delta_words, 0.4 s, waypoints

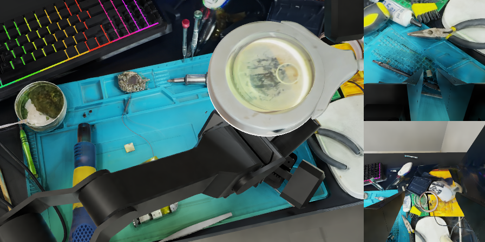R 258 545 460, -12 66 75, 99 0 16, 86. L 139 774 337, 31 84 44, 81 1 -58, 22. Camera 792, 0 89 45, 100 -1 0

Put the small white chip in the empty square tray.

R tipaway 0 L right 1 down 1 away 1 close 19
